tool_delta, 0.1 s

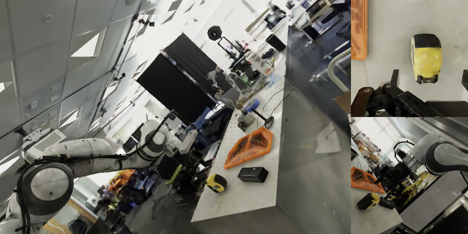R -182 331 834, 0 100 0, -59 0 -81, 88. Camera 442, -9 8 99, 66 75 0

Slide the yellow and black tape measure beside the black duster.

R501499500500500500500
